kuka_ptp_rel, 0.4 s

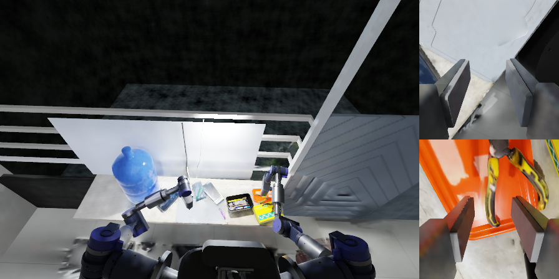R joints 136 -92 -55 -58 -24 96 94, 596 -348 63, 0 0 -100, -96 27 0, 32. L joints 47 75 -42 -95 -44 110 -12, 436 222 162, 0 1 -100, -84 -55 -1, 30. Camera -116 64 1354, 70 1 -71, 3 -100 1

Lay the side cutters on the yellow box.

R: PTP_REL {A1 -1.39, A2 0.72, A3 0.88, A4 3.36, A5 0.56, A6 -4.68, A7 0.29}
R: GRIP(32.1)
L: GRIP(29.9)
